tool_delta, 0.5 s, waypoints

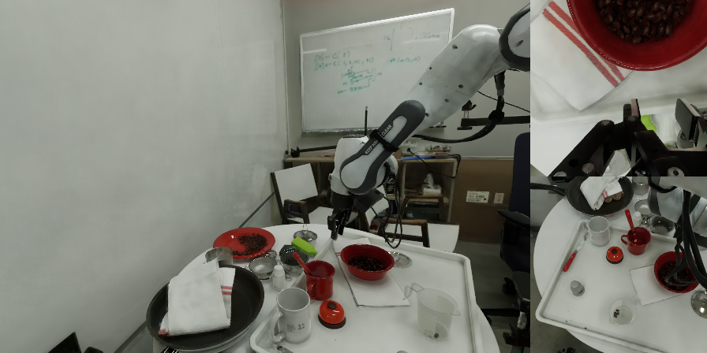R 220 427 802, -10 99 12, -69 2 -72, 37. Camera 546, -2 25 97, 100 6 0

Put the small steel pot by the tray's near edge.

R421569527505503543500
